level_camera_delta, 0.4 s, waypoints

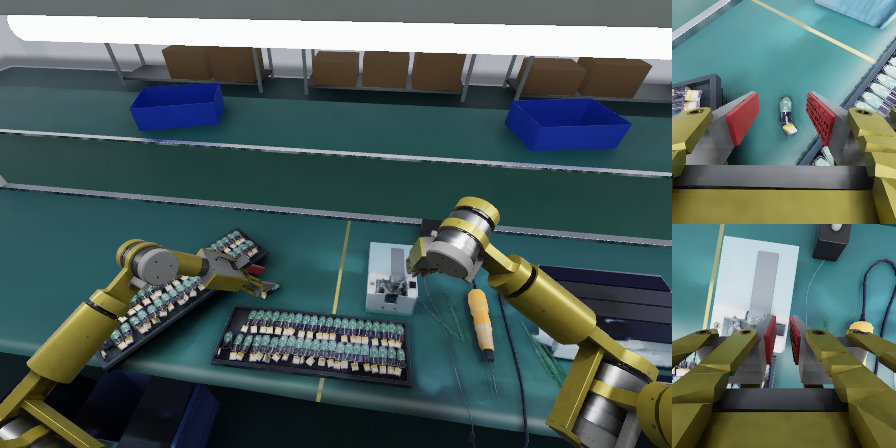R 200 630 502, -1 91 42, 100 1 2, 15. L -204 710 546, 50 75 43, 57 8 -82, 53. Base. Camera 781, -1 68 73, 100 1 0

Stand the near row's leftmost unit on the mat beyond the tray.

R500500500500500500502 L447511477493513509503 B500500500
